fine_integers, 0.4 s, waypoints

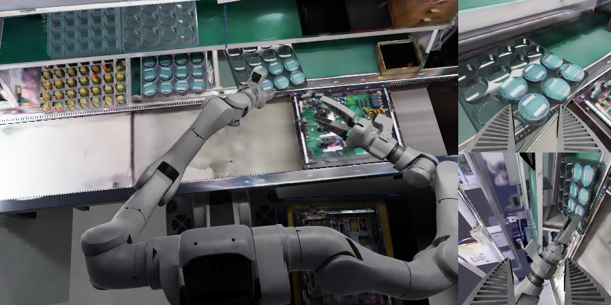R 424 -348 248, 69 71 -12, -21 5 -98, 83. L 622 -204 68, 58 -40 -71, -56 -83 1, 72. Camera -28 -30 1252, 32 -2 -95, -10 -100 -2
42417,-34833,24759,-15144,7862,-4386,8342,62201,-20440,6809,25946,-7869,10648,7243

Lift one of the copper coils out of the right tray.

42397,-34839,24755,-15127,7867,-4381,8333,64160,-21381,4216,25956,-7885,10690,7236
